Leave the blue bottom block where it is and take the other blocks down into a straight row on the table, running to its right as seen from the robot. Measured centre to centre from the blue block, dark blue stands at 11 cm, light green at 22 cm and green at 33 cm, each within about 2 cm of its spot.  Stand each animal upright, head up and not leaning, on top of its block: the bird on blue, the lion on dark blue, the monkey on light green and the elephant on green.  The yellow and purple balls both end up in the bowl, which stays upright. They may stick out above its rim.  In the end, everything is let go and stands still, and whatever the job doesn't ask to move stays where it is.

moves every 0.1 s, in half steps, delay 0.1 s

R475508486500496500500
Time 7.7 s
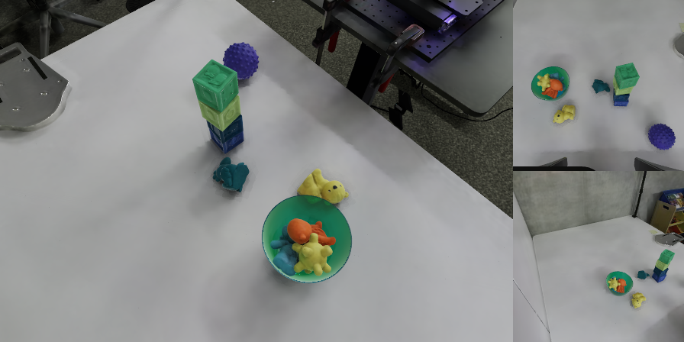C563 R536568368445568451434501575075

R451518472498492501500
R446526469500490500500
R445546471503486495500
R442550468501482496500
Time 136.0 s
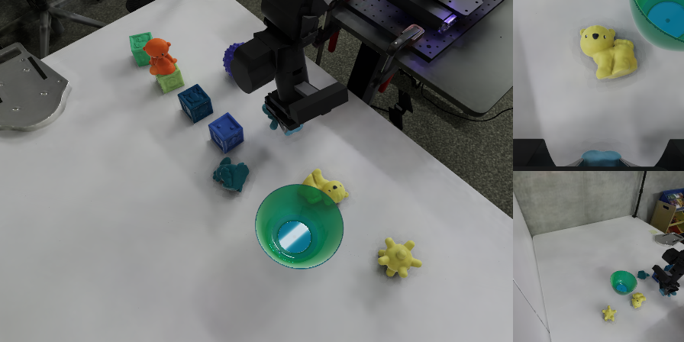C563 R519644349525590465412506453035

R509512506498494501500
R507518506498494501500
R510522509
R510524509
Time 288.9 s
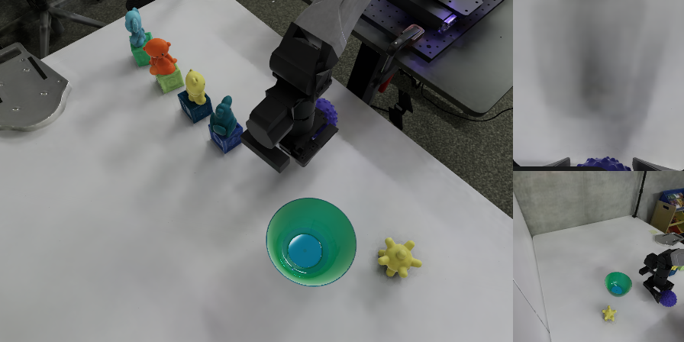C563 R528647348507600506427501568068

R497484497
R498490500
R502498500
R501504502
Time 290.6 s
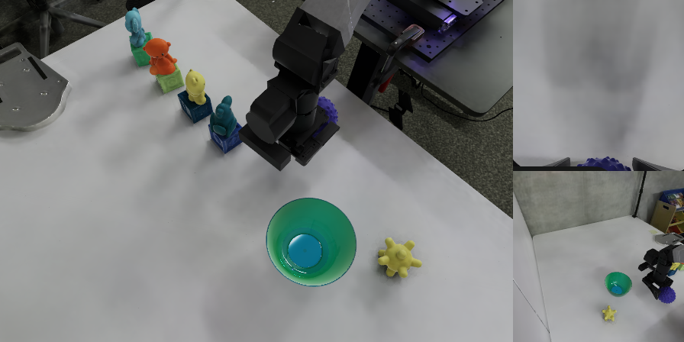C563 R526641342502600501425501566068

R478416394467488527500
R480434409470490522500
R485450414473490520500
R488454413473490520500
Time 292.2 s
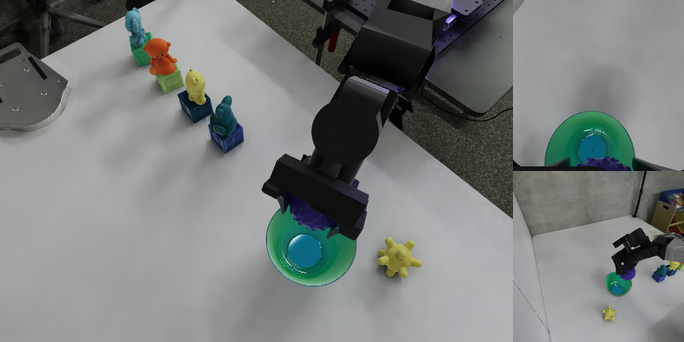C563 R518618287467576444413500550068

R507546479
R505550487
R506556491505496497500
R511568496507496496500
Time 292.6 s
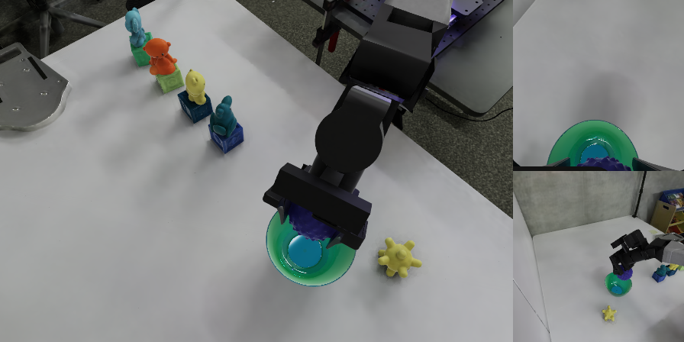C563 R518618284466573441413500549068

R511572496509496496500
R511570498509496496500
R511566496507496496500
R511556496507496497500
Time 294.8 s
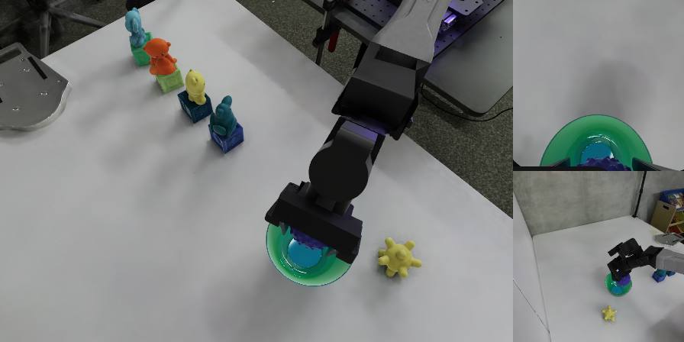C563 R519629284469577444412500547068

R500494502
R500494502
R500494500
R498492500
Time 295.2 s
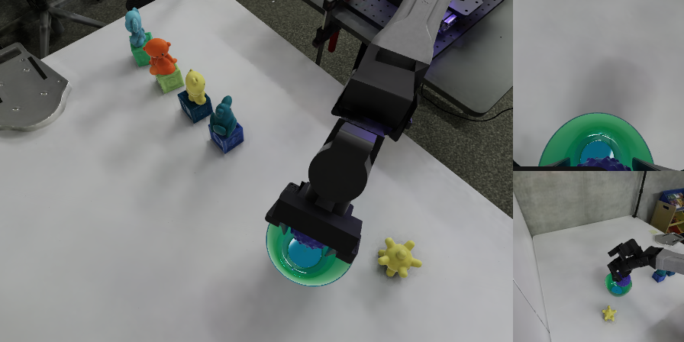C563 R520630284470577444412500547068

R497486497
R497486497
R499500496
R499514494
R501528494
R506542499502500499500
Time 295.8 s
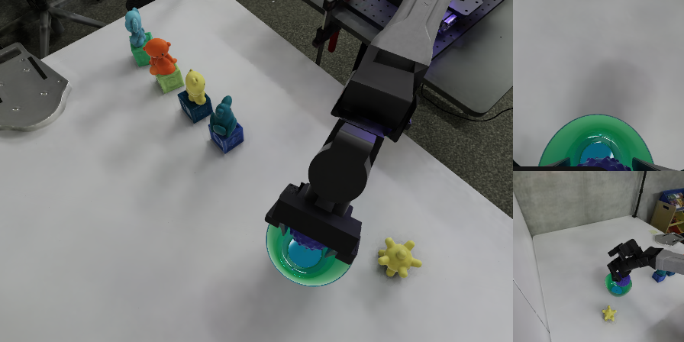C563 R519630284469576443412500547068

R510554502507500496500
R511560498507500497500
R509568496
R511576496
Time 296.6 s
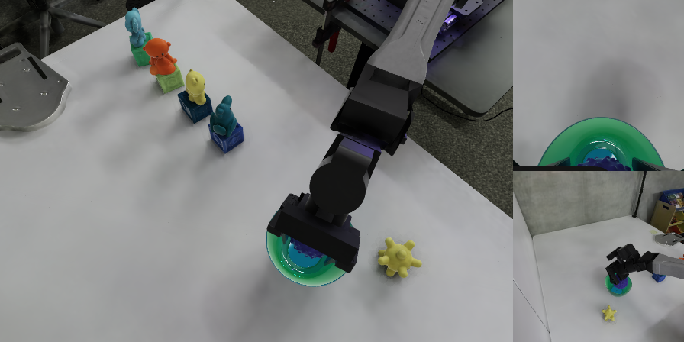C563 R520635281469575441412500547068

R513578515512502495500
R511572513510502494500
R511572513510502494500
R509566512509502496500
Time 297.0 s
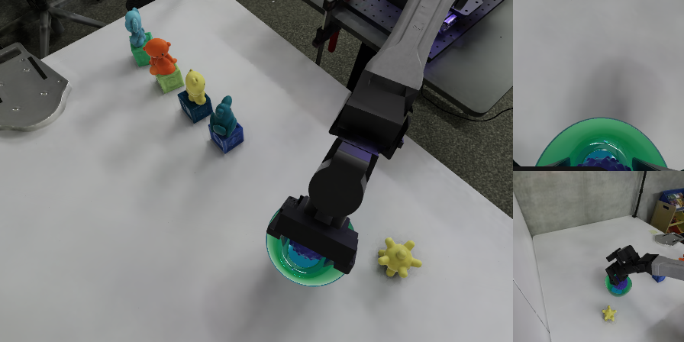C563 R520637282469575442412500547068

R507562512509502496500
R507560512507502496500
R505564512507502496500
R507564512507502496500
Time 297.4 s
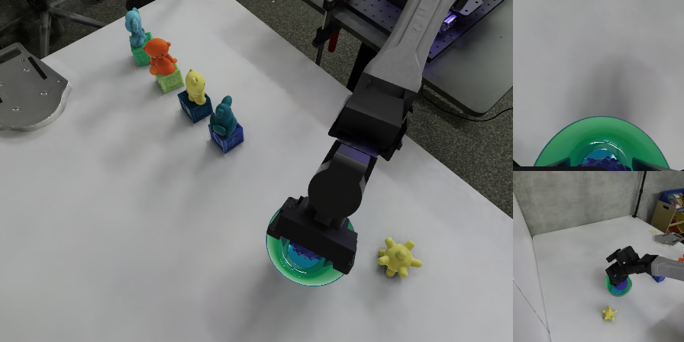C563 R520638282469575442412500547068

R509564514509502496500
R509564514510502494500
R508566516510502494500
R508564516510502494500
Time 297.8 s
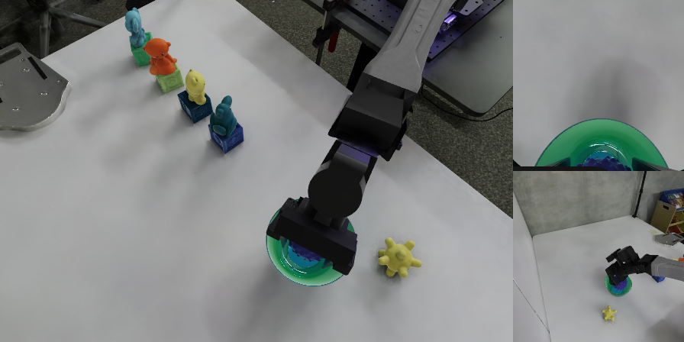C563 R520639281469575441412500547068

R507552514509502496500
R504530507
R501508502
R499492496
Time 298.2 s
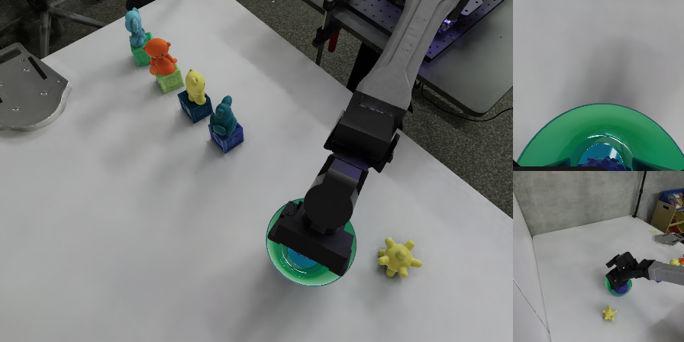C563 R521647284471579445412500547068

R497486493
R497488493
R497488493
R497488493
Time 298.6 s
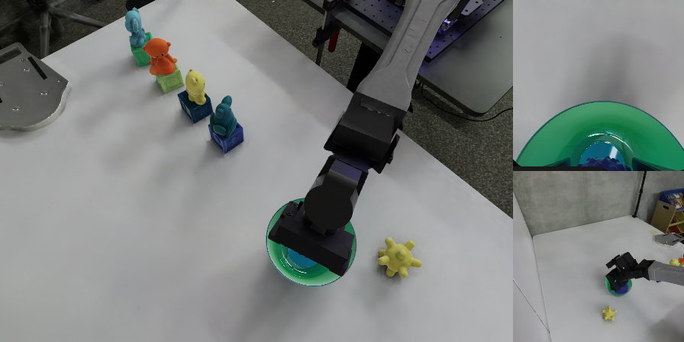C563 R521647284471579446412500547068

R497490495
R495490497
R497492497
R496496499
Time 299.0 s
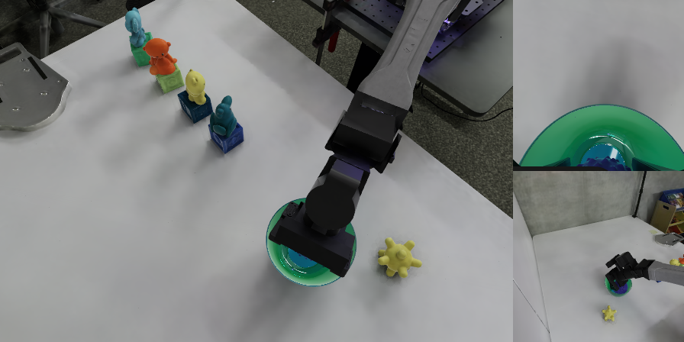C563 R521647283471578445412500547068

R498496500
hold
hold
hold
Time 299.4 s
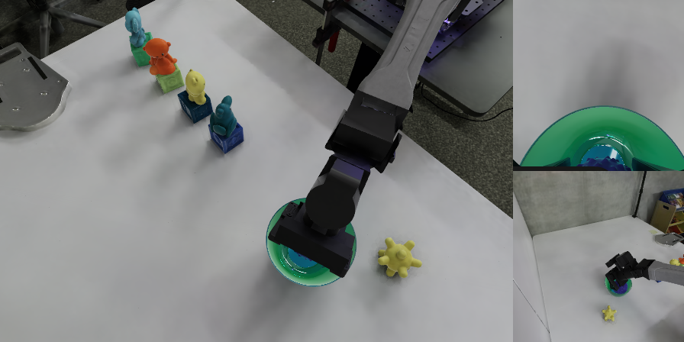C563 R521646283471578445412500547068

R500496500498500500514
R498494500498500500506
R500494500498500500505
R500496502
R498490500
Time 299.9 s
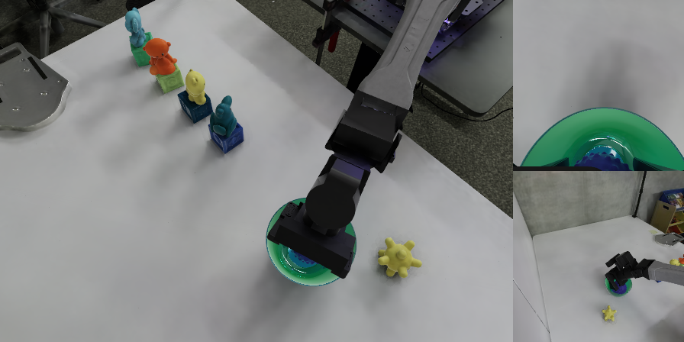C563 R521646283470578444412500547071

R498484500
R497474497496500501500
R494466490493500503500
R495460495495500503500
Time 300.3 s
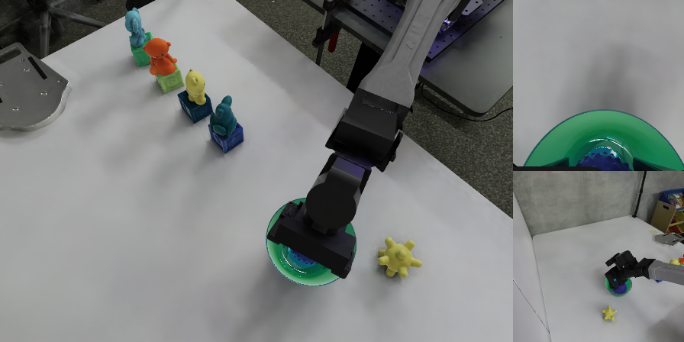C563 R520645282470577444412500547071

R497450497495500503500
R495434495493500503500
R494420492491500504500
R494406490490500506500
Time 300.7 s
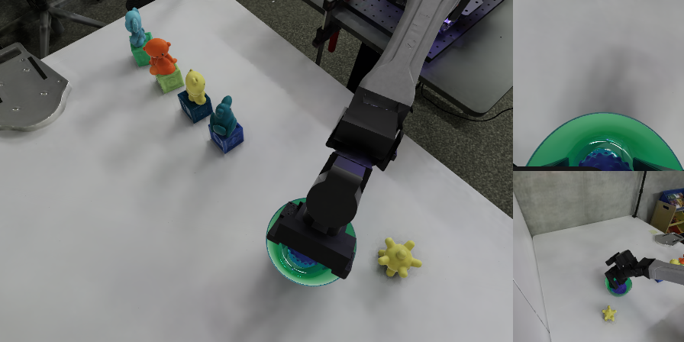C563 R520643282470576443412500547071

R492400490488500505500
R494406492488500505500
R496414493491500504500
R497428497493500503500
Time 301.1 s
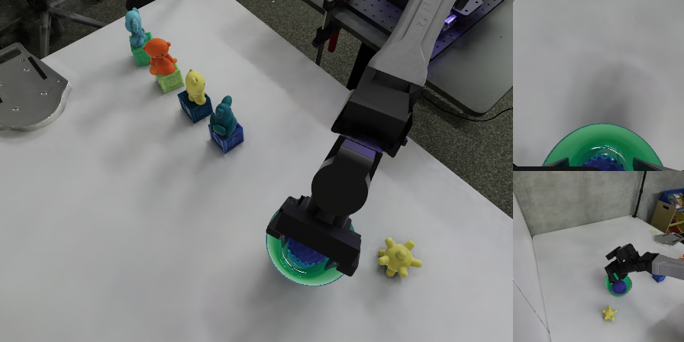C563 R519633280468573440412500547071

R497440497493500503500
R496446493493500504500
R496446493491500504500
R496444493491500504500
R495446495493500504500
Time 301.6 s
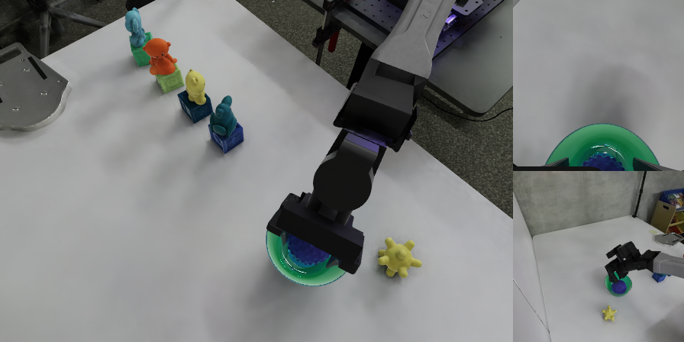C563 R519632280468573440412500547071

R497450497493500503500
R497456497493500503500
R499464498
R500478500
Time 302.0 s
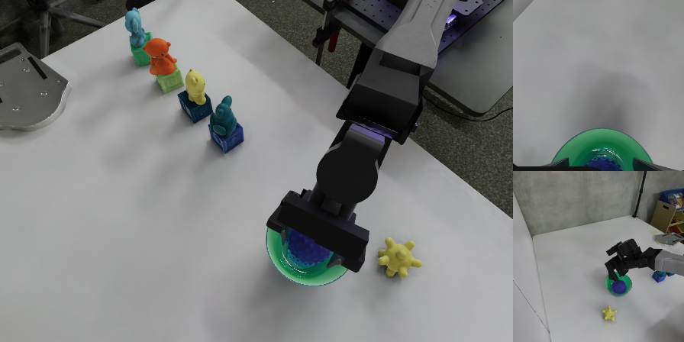C563 R519626279467571438412500547071

hold
R503516505
R503520505
R501516502
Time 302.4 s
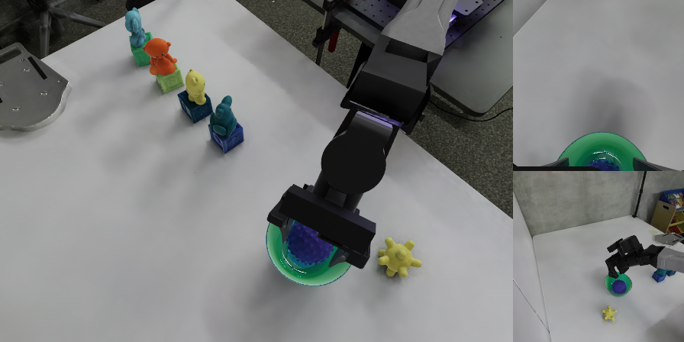C563 R519623279466570437412500547071

R500516502
R500512502
R500512502
R500512502
R500512502
R500512502
R526488494498510500500
R555466486496520501500
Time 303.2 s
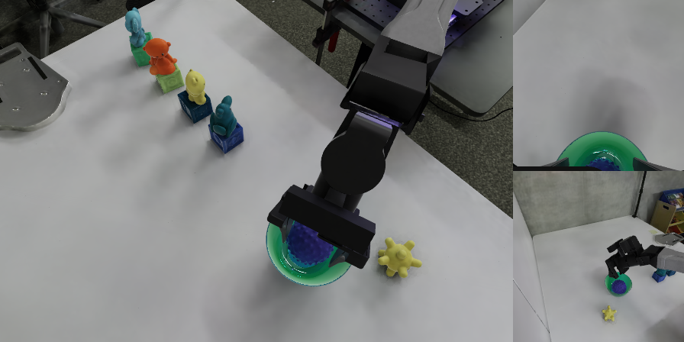C563 R519624279466570437412500548071

R578454484491530502500
R589422470480534508500
R569408471475532509500
R558422481473536508500
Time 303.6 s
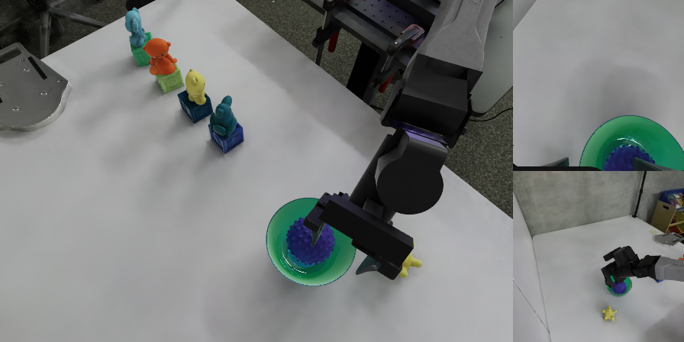C563 R532626277460570441418501557071

R556448489471540508500
R536470502481536504500
R548490507481534502500
R557492501474536504500
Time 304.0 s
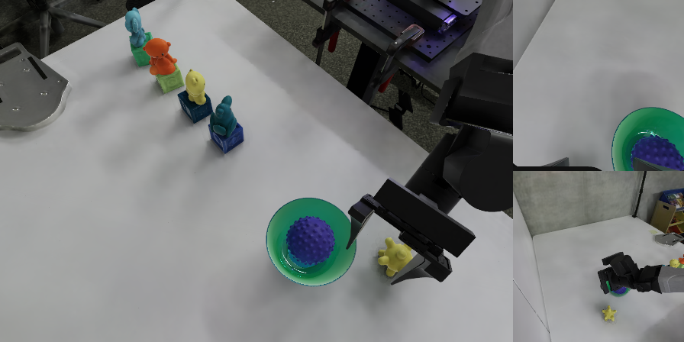C563 R542623274449561440427505568071

R547482503476530505500
R554482505475530502500
R553482509469532503500
R539476509470528503500
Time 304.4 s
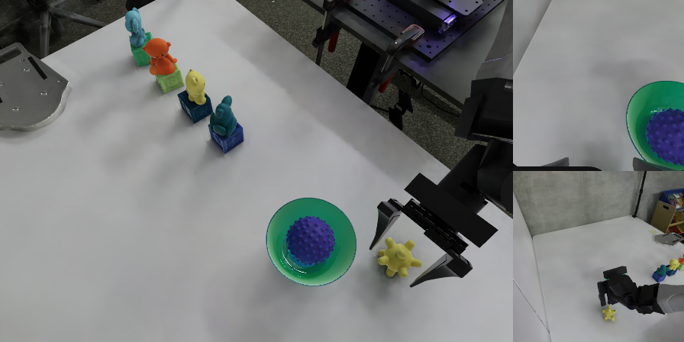C563 R552629275440555442437512576071

R544488515473528502500
R547496519469528503500
R541494520470526503500
R543504529473524502500
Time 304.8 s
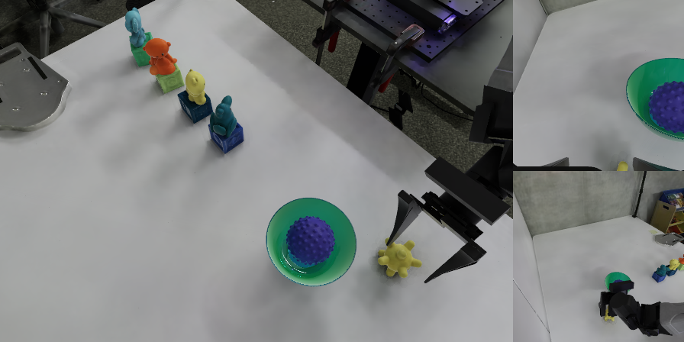C563 R560634278432546443446522581071

R539504528471524501500
R534508531473522500500
R525506524480518499500
R517508523484516500500
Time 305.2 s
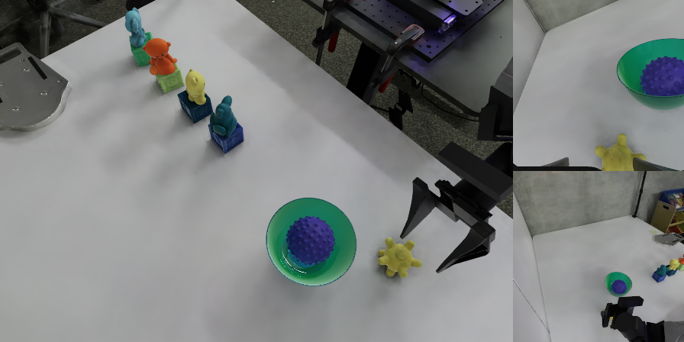C563 R567638282427538443453533582071

R513510522487512501500
R511516521492510500500
R513522522494508501500
R512522517494508501500
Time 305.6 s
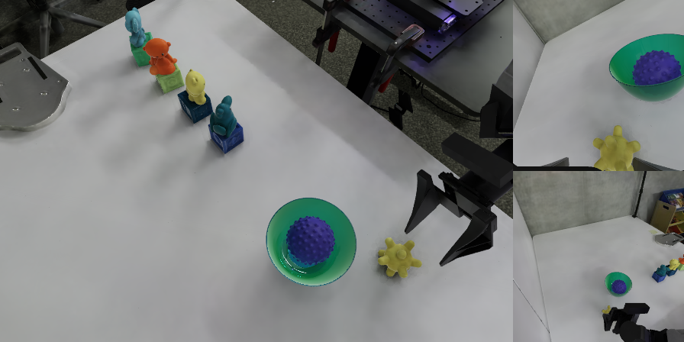C563 R569638284424534444458539582071

R512526519498506501500
R511532521500506500500
R511534521
R510532519500504500500
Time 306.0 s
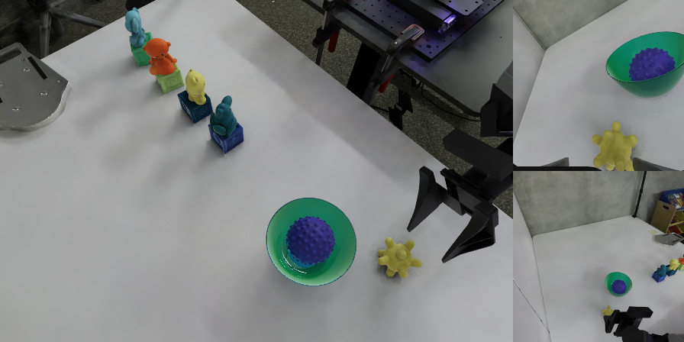C563 R571639286423532445460543581071

R507524514
R505522512
R506520510
R506520510
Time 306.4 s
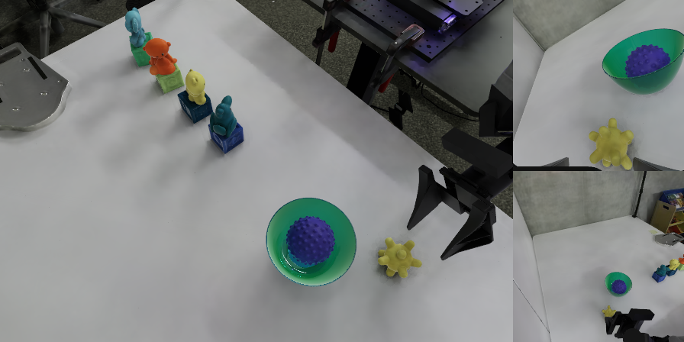C563 R571640286422531445461544581071

R506520510
R504518507
R501510504
hold
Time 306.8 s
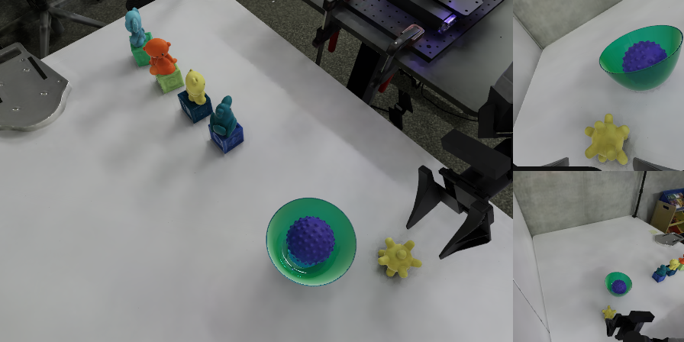C563 R572642288422532446461543582071

hold
hold
R483510486504504509500
R471518475506508516500
R467520467508508518500
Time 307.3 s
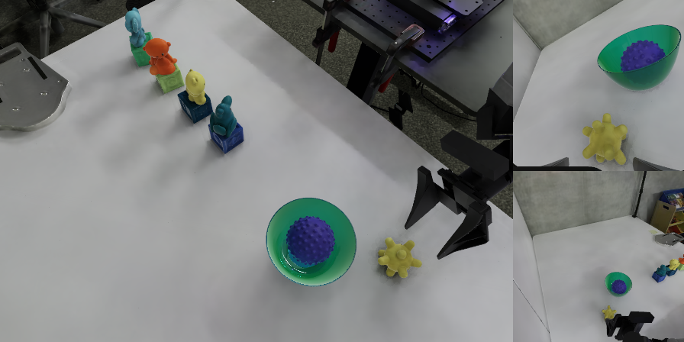C563 R571644287421531447461542582071

R464512469507506514500
R468500472504504511500
R467496474500504508500
R468500478501504506500
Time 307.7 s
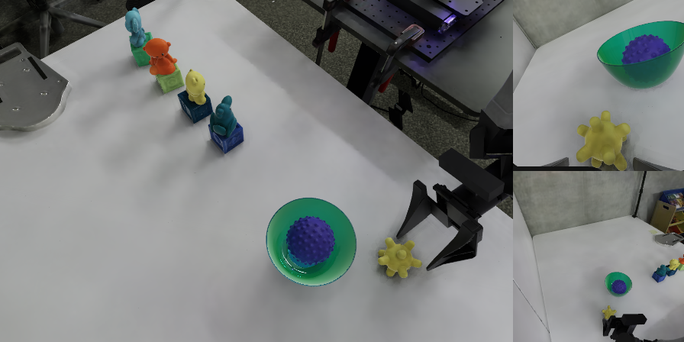C563 R569649284418528450461536585071

R473498483
R477496484
R477496482
R476496480
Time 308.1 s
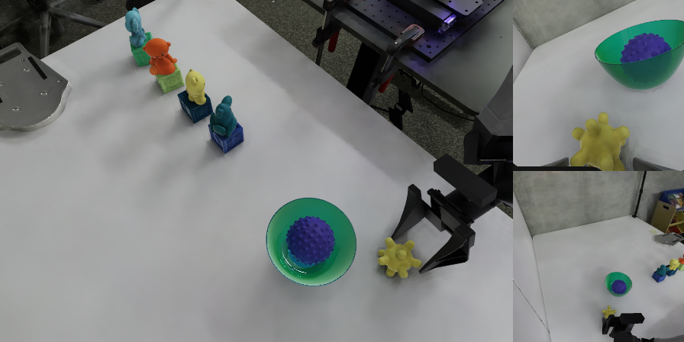C563 R567652283417528451461534585071

R474498479
R477496482
R481492483
R483492486
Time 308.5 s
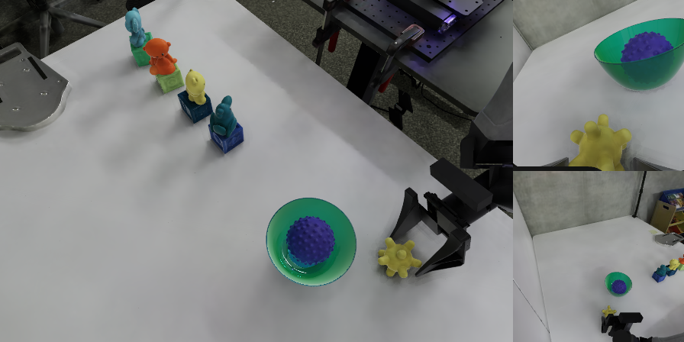C563 R566653282417527451461535585071

R485492486
R485492486
R485492486
R488494489
R496494491
